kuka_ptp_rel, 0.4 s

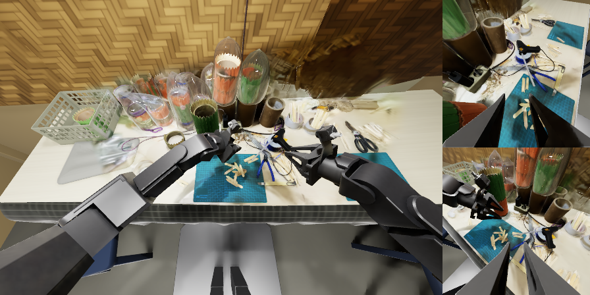R joints 13 46 18 -133 -37 -7 41, 416 -180 254, 70 48 -53, 57 -82 0, 23. L joints 21 -21 -49 97 31 -10 -42, 507 -31 155, 42 -69 -60, -85 -52 0, 42. Torso joints 40. Base. Camera 221 26 614, 51 0 -86, -1 -100 0

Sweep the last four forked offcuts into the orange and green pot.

R: GRIP(24.4)
L: PTP_REL {A1 -0.41, A2 1.82, A3 -3.70, A4 -10.91, A5 -4.39, A6 -4.65, A7 11.79}
L: GRIP(43.0)
